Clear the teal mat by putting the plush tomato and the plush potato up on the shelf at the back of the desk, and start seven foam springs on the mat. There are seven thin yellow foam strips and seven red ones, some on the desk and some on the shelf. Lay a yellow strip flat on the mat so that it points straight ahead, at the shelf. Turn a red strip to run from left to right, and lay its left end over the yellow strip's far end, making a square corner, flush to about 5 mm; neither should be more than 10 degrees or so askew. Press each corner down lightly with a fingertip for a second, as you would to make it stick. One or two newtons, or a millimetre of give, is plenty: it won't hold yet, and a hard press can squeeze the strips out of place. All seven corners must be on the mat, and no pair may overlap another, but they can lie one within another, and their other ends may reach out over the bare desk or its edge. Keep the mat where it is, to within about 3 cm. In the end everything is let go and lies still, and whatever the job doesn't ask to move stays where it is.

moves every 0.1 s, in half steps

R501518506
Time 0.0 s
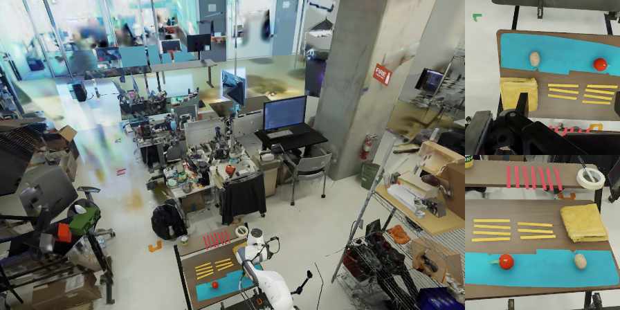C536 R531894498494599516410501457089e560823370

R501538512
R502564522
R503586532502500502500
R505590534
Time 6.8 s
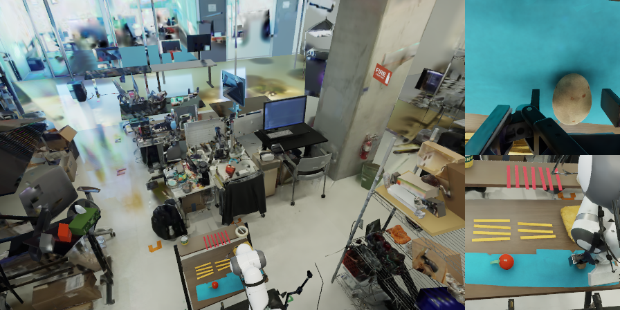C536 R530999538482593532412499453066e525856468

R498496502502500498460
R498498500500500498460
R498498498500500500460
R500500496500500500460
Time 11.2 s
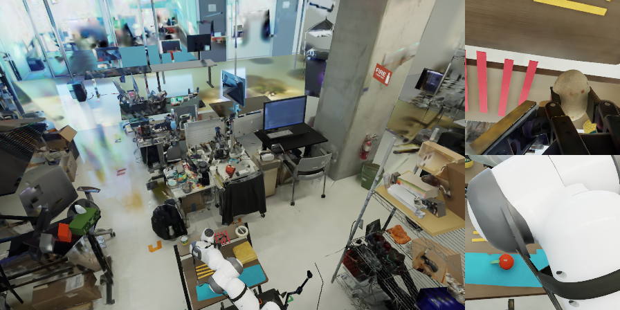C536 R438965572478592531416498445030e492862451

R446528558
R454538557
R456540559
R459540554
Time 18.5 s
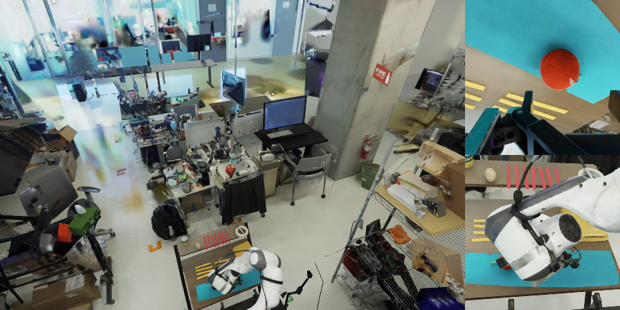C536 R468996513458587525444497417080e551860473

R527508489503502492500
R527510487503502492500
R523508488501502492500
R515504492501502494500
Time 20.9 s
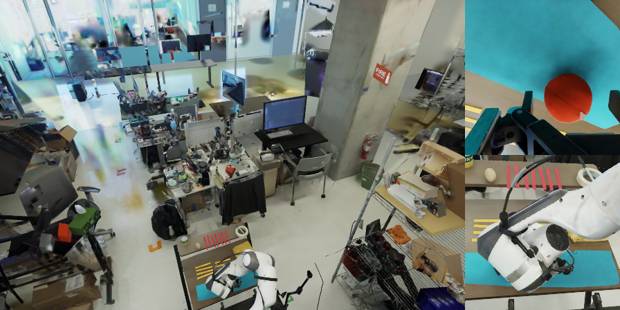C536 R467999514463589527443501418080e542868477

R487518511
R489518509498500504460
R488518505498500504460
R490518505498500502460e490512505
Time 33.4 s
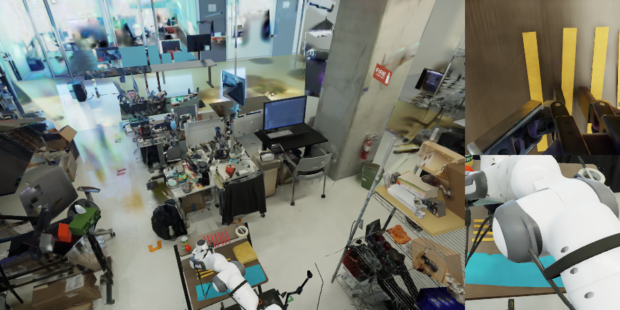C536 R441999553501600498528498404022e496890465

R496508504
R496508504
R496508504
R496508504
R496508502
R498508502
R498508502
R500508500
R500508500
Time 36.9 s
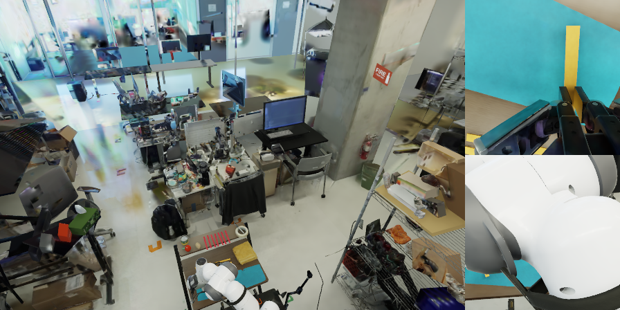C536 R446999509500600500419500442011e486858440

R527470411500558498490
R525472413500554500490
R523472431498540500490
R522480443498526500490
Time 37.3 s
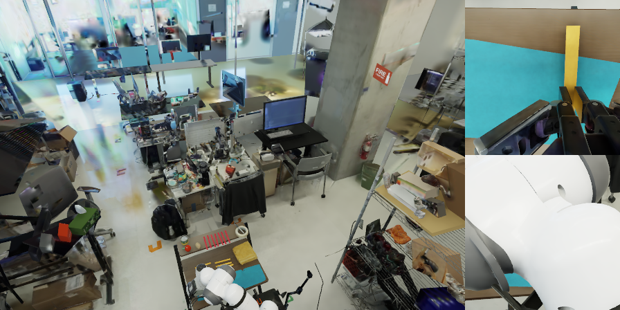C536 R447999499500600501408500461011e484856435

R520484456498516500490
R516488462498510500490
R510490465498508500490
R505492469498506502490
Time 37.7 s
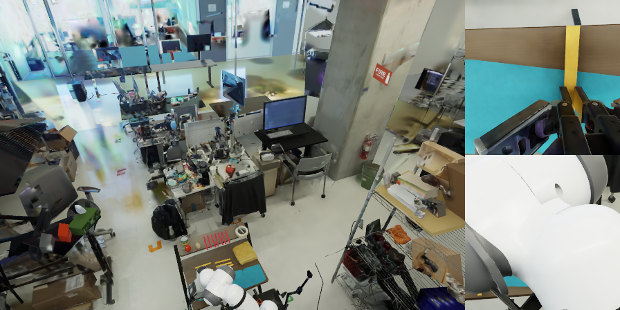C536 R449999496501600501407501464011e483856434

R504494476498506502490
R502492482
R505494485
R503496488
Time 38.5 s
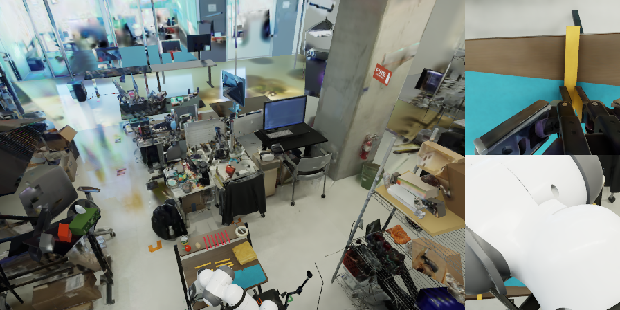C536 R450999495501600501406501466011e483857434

R497488492
R497488492
R497488492
R497488492
R497488492
R497488492
R497488492
R499488492
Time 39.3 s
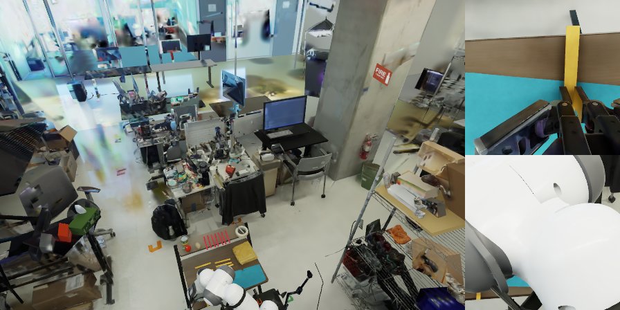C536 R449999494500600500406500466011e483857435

R501490494
R506492495
R506494495
R506498497
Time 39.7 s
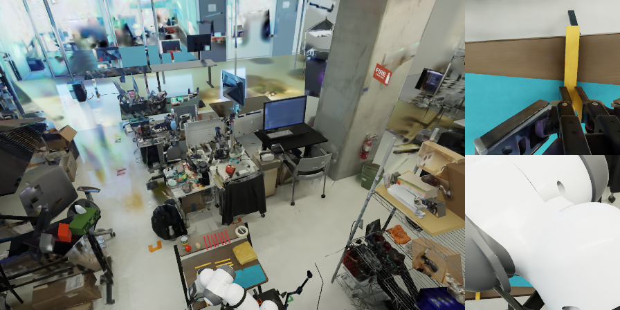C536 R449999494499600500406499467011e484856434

R504500498
hold
hold
hold
hold
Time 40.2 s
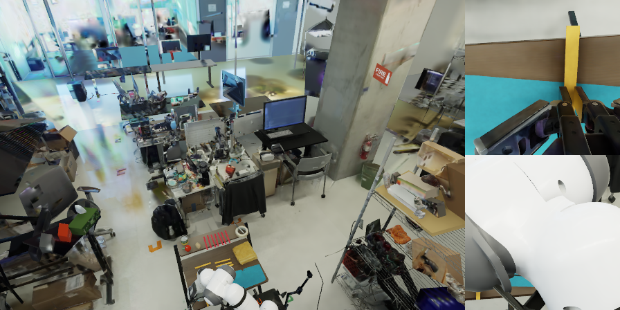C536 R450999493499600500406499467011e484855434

R500500500500500498514
R500500500500500498509
R500496500500500498509
R500490500
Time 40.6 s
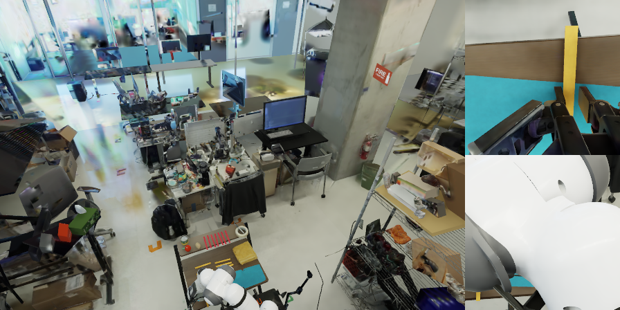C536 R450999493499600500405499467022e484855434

R499472506
R499452512
R500430542504498500500
R501412568506498499500
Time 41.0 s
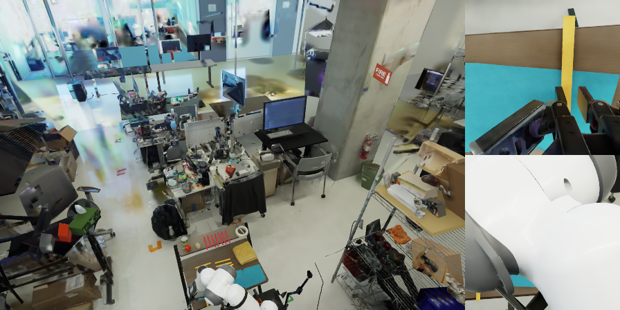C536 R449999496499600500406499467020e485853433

R502418582508500501500
R499428589508500501500
R495442591508500501500
R493466567506500501500
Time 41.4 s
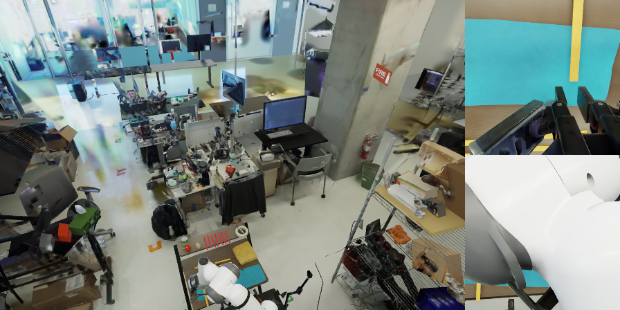C536 R450995509498600505405499468020e489848433

R491472571508498501507
R492472577508498501507
R489466592510498501506
R490474577508498499500
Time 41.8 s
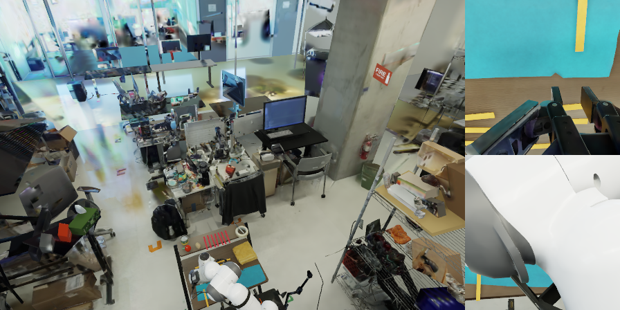C536 R449991517496600509405499469027e490848435

R490474581508496499500
R491476585508496499500
R490474596510496501500
R490484579508496499500
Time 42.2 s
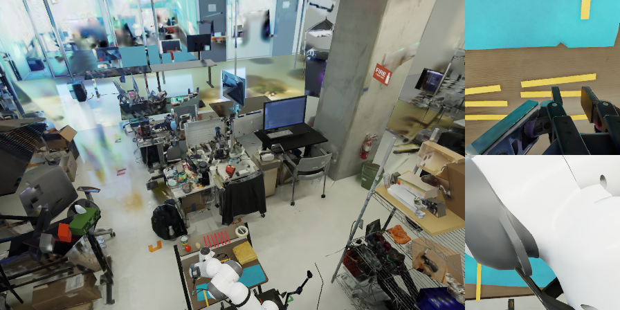C536 R449984529494599513404498470027e491848437

R490484583510496499500
R489482588510494499500
R488478598512494499500e498534536
R490486581508492497500
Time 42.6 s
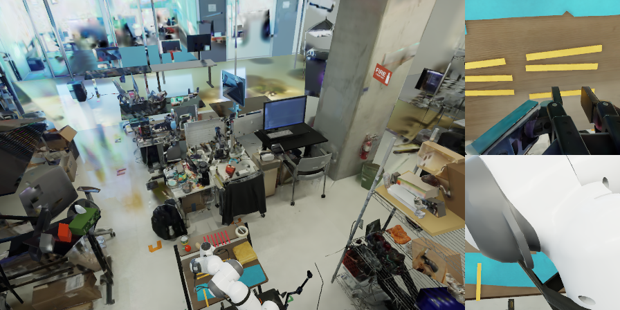C536 R448979540493598518404498471027e492849440

R491486585508494497500
R485486590508494499500
R482482598510494499500
R482490580510494499500
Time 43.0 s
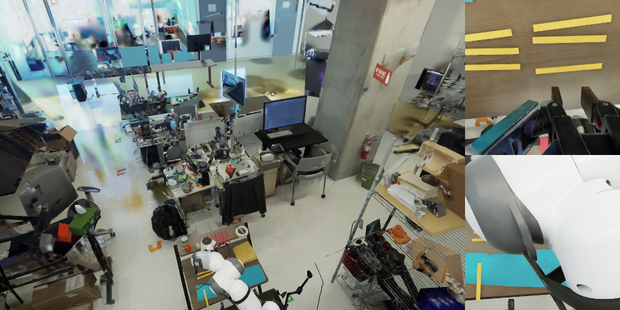C536 R449974549492597521404498471027e493851443

R482492584510494499500
R481494590510494499500
R478492601510494499500
R480498584508492497500
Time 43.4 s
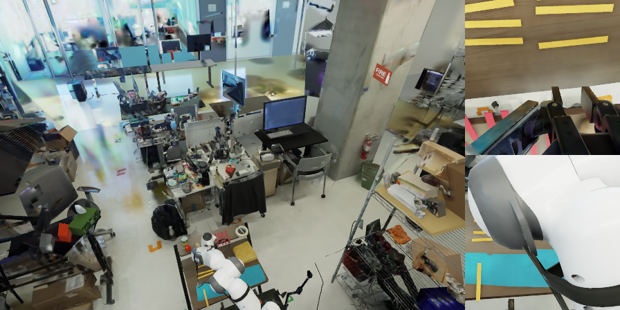C536 R448970562490596526404498472027e494855448

R479504591510492497500
R478508595510492497500
R473508605512492499500
R477514587510492497500
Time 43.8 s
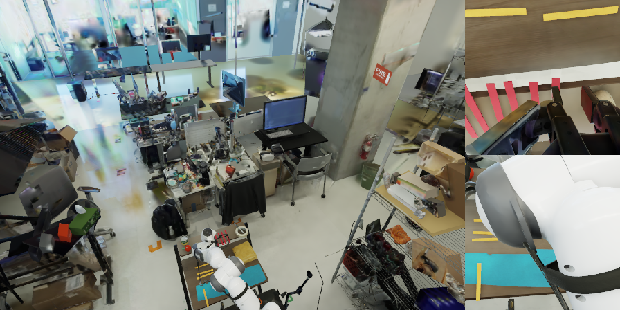C536 R447967572490595530404498472027e494860452

R473522589510492497500
R469532592510492499500
R466534596510492499500
R470536575508494499500
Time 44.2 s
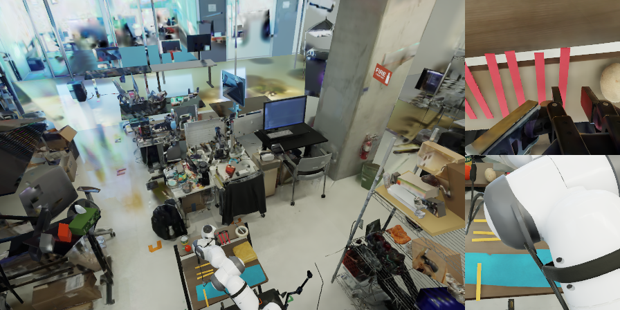C536 R446967585489593534404499472027e495870458

R470548559504494500500
R470558545
R469556533
R472552523
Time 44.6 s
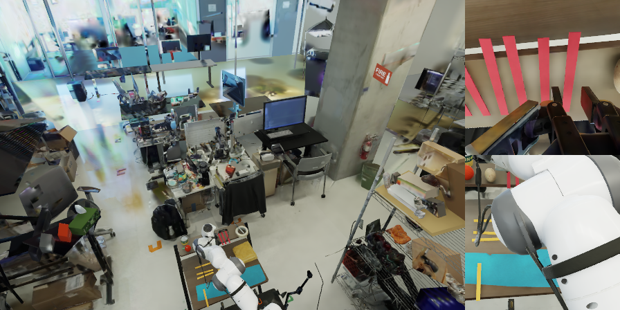C536 R445972591489593535404500471027e496879463

R475548515
R477542508
R478538504
R478534502
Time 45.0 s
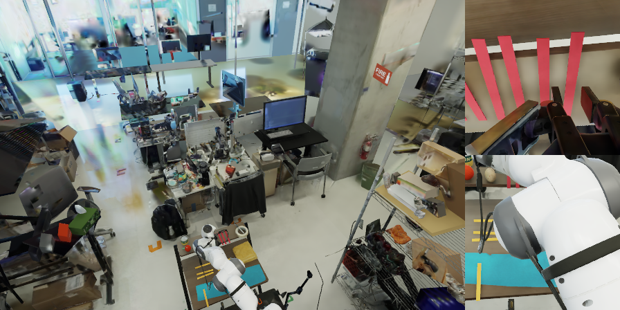C536 R444975592489593536404500471027e496883464

R480534502
R482532502
R482532500
R484530500
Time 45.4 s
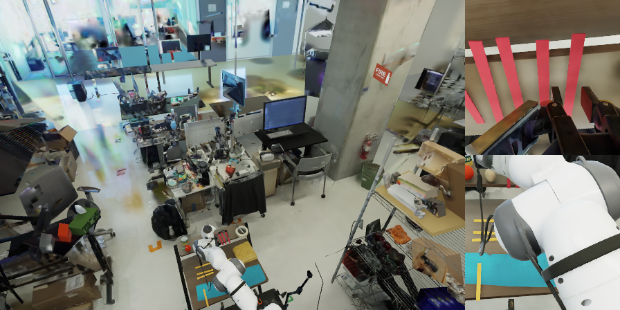C536 R444977592489593536404500471027e496884464

R482530500
R482530500
R482530500
R482530500
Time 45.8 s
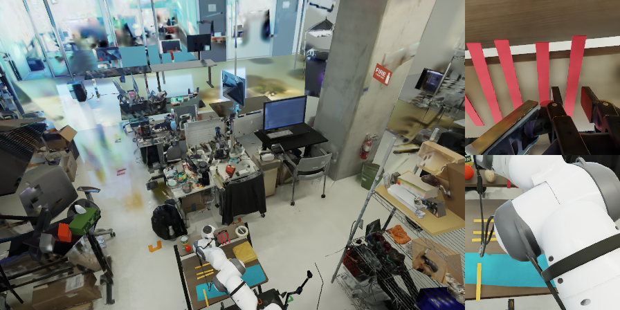C536 R444978592489593535404500471027e496885465

R484530500
R484528500
R484528500
R482528500
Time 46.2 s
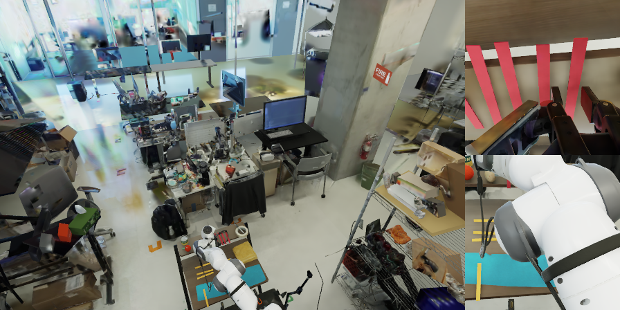C536 R444979592489593535404500471027e496886465

R482528500
R482528500
R482526500
R482524500
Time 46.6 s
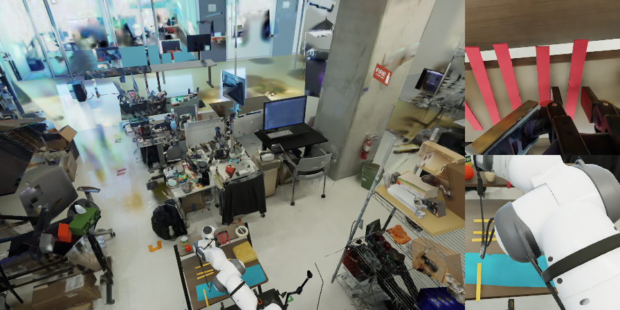C536 R444979592489593535404500471027e496886465

R482522500
R482522500
R486520499
R490516501
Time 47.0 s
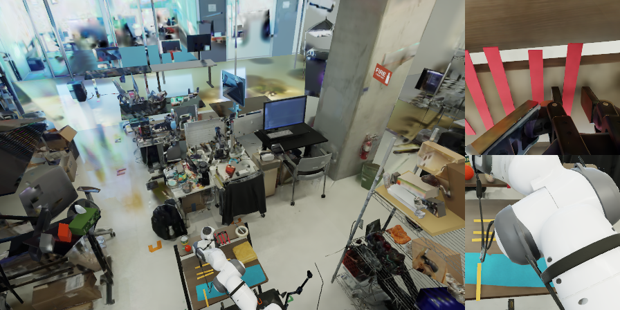C536 R442981592488593535405499470027e496888465

R496508502
R500508500
R502508498
R502508498
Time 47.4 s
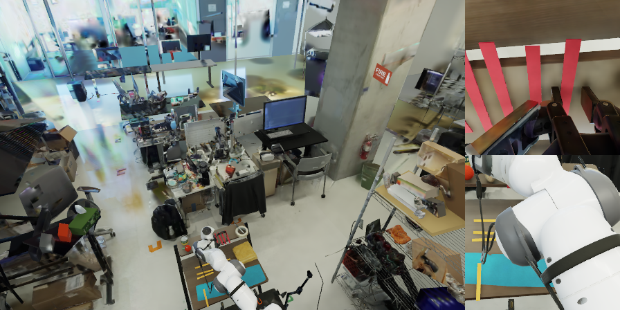C536 R442981593488593536405499469027e497890465

R504508496
R504508496
R504506496500500498472
R504506496500500498472
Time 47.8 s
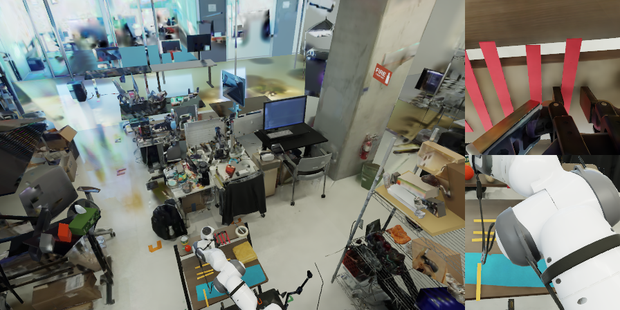C536 R442981593488593536405500469020e497890465

R502504496498500498475
R501504494498500498485
R503484490498500498489
R503464488498500498489
R510450461498506498489
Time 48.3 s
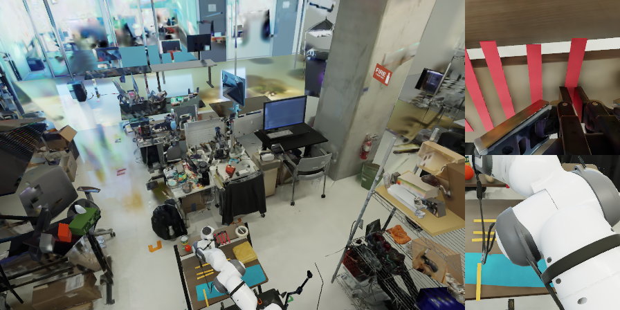C536 R442981593488593536405500469011e496889465

R515436434498510498490
R519436428498512498490
R527440411500526498490
R536450400500540498490
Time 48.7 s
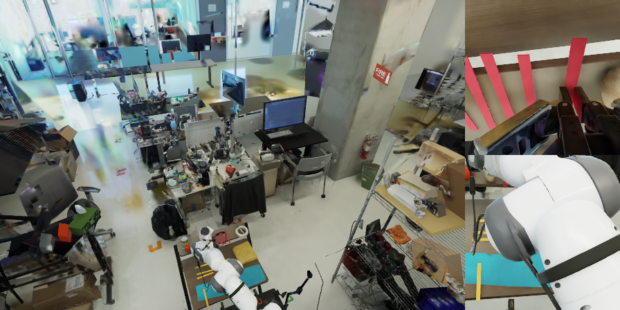C536 R441976586491593536403500476011e493880460

R545462391500550500490
R547470385502556500490
R550474384502558500490
R552478384502560502490
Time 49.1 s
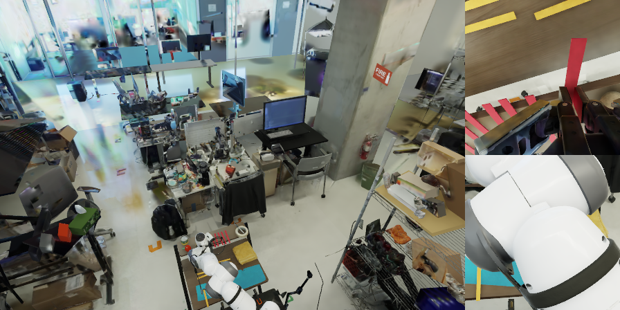C536 R444976572502593536400502502011e485871449

R551482388502560502490
R549484390502560504490
R547492393502560504490
R545496393501560506490
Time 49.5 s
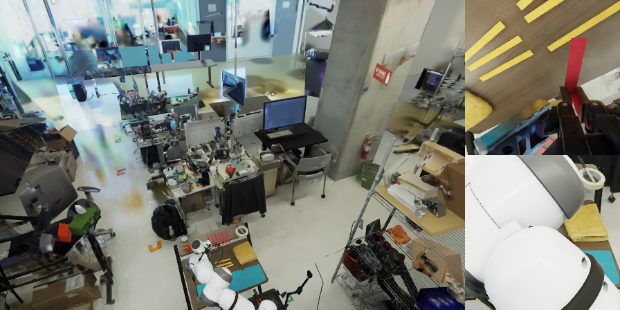C536 R447978561512592536403503526011e479868438

R542504395501560506490e480464424
R540508397501560506490
R536514404499560506490
R535518408500560504490
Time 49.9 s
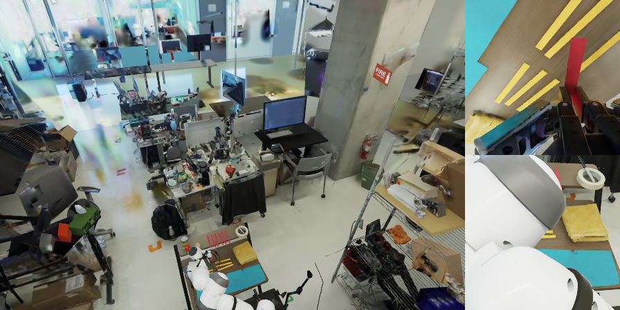C536 R451983545522593531417502555011e475868428

R532524416500562504490
R528530421502562504490
R525536425502560504490
R523540427502560504490
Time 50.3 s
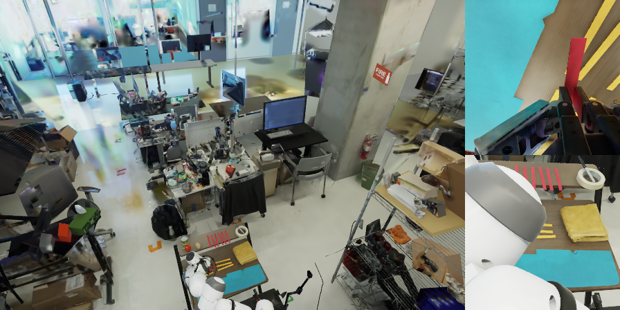C536 R453991533530593523436502577011e472871423

R521542431502560504490
R520540436502558504490
R513520454502544504490
R506518463502532504490
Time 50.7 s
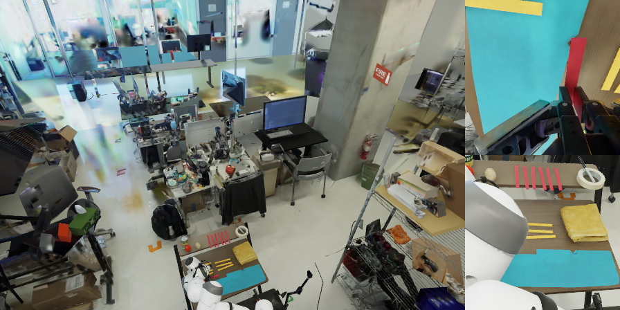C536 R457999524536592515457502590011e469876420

R501514470503522506490
R499514470501518506490
R497514470501516506490
R497510474501514506490
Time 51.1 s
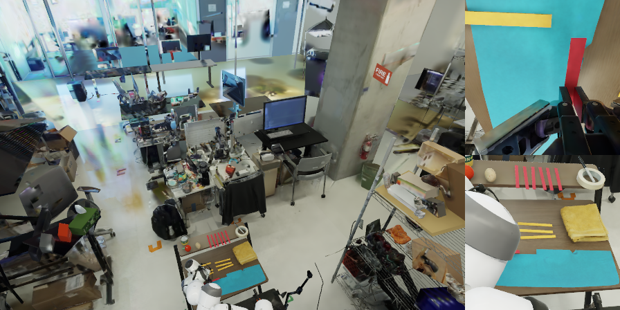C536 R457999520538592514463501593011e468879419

R496506478501510506490
R494502484499508506490
R493502489499506508490e502488498
R493502491499504508490
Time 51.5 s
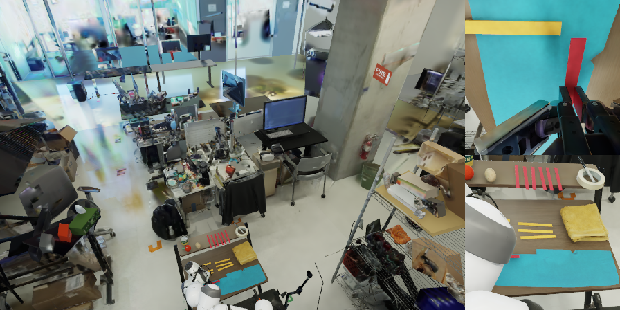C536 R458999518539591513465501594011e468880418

R491502493499504508490
R491500495501504508490
R492496501501504510490
R490492503501504510490
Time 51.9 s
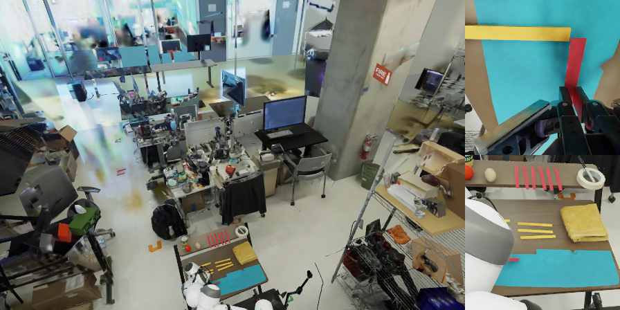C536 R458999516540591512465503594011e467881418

R488488505501504510490
R488488505503504510490
R486486505503504510490
R486486505501504510490
R490486505501504510490
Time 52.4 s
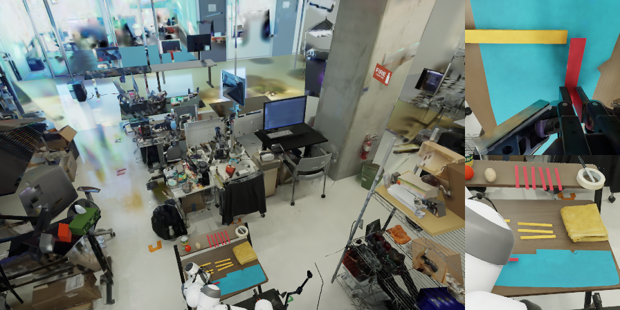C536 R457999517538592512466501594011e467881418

R494486503501502506490
R498486500
R500488498
R502492496
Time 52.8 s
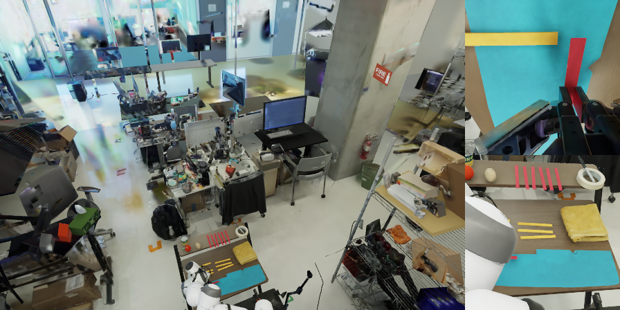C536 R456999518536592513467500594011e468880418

R505496493
R507500493
R508500495
R504502496
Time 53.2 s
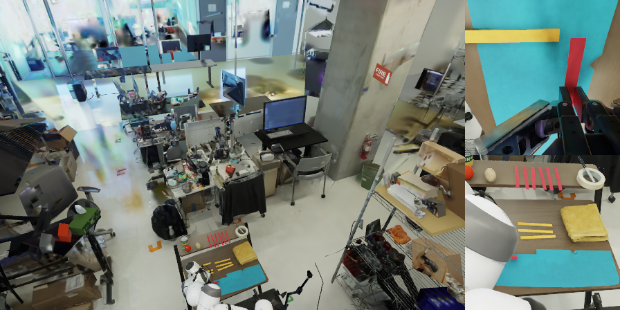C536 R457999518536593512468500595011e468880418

R500500496
hold
hold
hold
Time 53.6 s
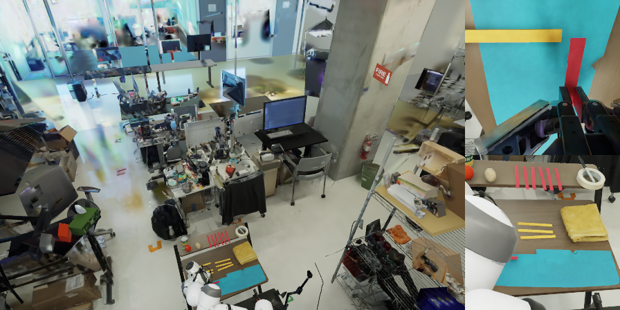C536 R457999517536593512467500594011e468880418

hold
R503504494
R505508487
R506510483
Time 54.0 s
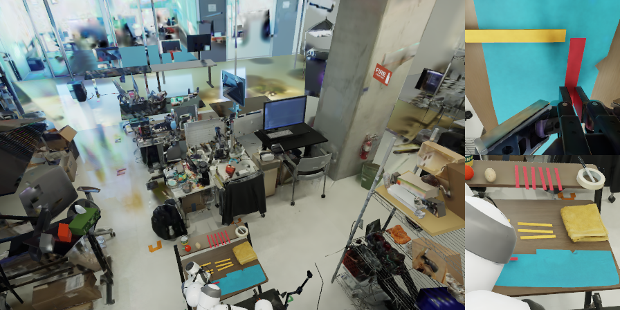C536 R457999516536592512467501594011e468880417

R504510481
R502512484
R501516486
R501516488
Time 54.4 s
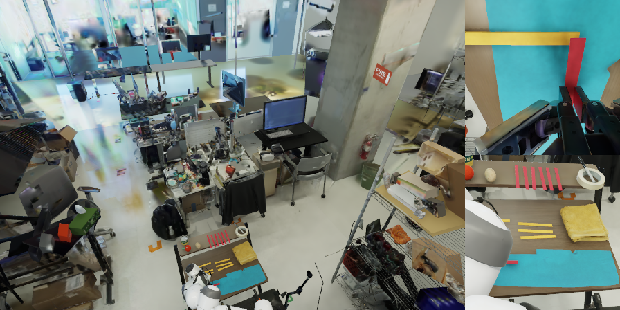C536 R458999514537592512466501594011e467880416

R499514492
R500510496
R498506500
R496504502
